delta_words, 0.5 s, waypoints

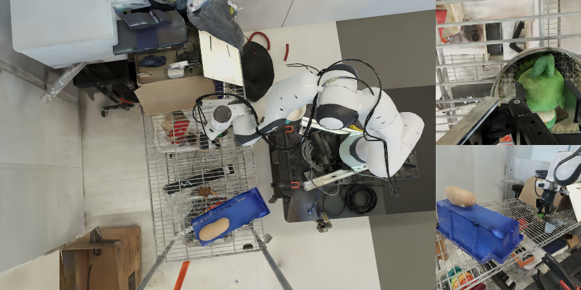R 3 1499 227, -4 100 0, 100 4 6, 40. Camera 1524, 0 100 9, 100 0 0

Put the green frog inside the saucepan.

R right 2 up 44 near 1 cw 4 open 17
